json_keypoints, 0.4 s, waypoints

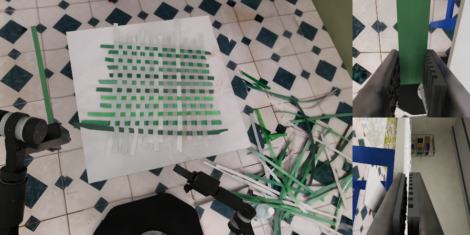R 302 -140 2, 70 71 0, -1 0 100, 2. L 457 233 74, 2 -14 -99, 2 -99 14, 16. Camera 190 33 969, 29 -21 -93, -26 -96 14
{"right": {"points": [217.3, -225.0, 1.8, 301.6, -139.6, -9.0, 301.5, -139.5, 13.4]}, "left": {"points": [454.7, 249.6, 193.0, 456.9, 215.0, 76.7, 456.1, 250.7, 71.7]}}

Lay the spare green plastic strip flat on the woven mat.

{"right": {"points": [216.9, -225.6, -0.6, 300.3, -139.2, -32.6, 300.1, -139.2, 31.8]}, "left": {"points": [439.8, 159.5, 191.0, 440.2, 124.8, 75.7, 440.3, 144.4, 71.5]}}
